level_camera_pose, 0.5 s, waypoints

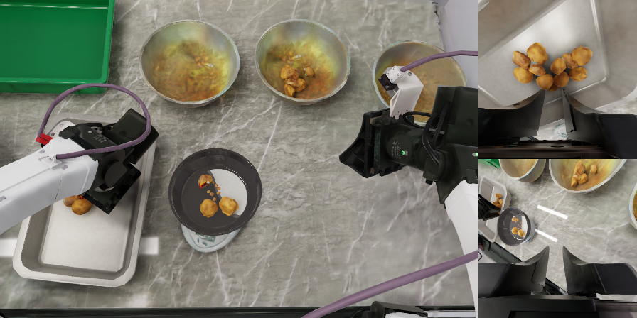R 244 686 295, -49 69 53, 87 31 40, 29. L -169 823 258, -29 93 21, 56 -2 83, 37. Camera 848, 7 93 37, 100 -8 0
R561672324451569553587531540029 L458706315471593521556498583037

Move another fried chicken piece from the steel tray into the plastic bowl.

R561672324451569553586531540030 L458708314469593520557501582028
